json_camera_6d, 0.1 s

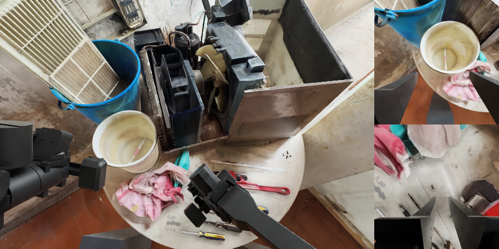R 62 244 636, -18 27 95, 71 -63 32, 20. L -253 83 446, 10 -10 99, 98 17 -9, 85. Camera 728, 0 -46 -89
{"right": {"position": [0.062, 0.244, 0.636], "rotation": [-0.680, -0.730, 0.074, 0.710, -0.629, 0.317], "gripper": 0.020}, "left": {"position": [-0.253, 0.083, 0.446], "rotation": [0.156, -0.981, -0.112, 0.982, 0.166, -0.086], "gripper": 0.085}}

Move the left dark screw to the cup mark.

{"right": {"position": [0.045, 0.251, 0.634], "rotation": [-0.730, -0.682, 0.048, 0.654, -0.676, 0.340], "gripper": 0.020}, "left": {"position": [-0.253, 0.083, 0.446], "rotation": [0.155, -0.981, -0.113, 0.982, 0.165, -0.086], "gripper": 0.086}}
